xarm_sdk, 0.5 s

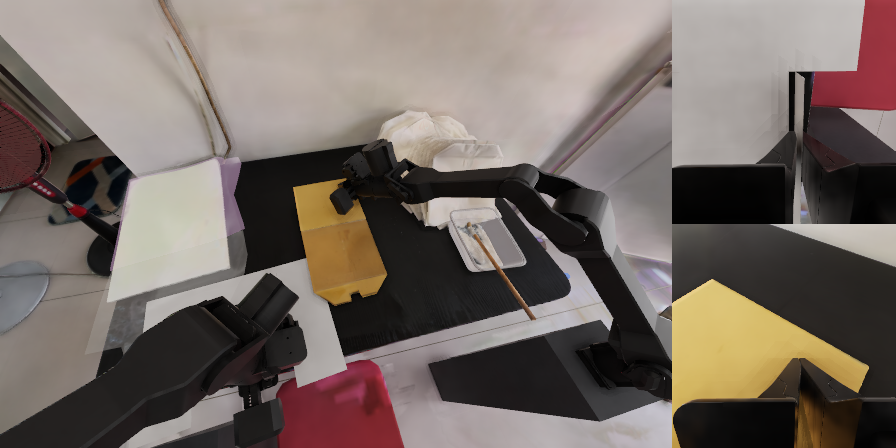R 547 -10 15, 65 49 -57, 60 -80 0, 0. L 140 228 35, -2 -4 -100, -100 -8 2, 0. Camera 84 117 530, 54 -13 -83, -23 -97 1
right.set_servo_cartesian([547.4, -10.5, 15.3, 179.8, -54.9, 37.1])
right.set_gripper_position(0)
left.set_servo_cartesian([139.5, 228.1, 35.5, 178.9, -2.4, -85.5])
left.set_gripper_position(0)

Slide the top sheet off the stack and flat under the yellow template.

right.set_servo_cartesian([547.2, -9.4, 17.4, 179.6, -54.4, 37.1])
left.set_servo_cartesian([139.2, 196.0, 37.0, 179.0, -2.4, -86.2])
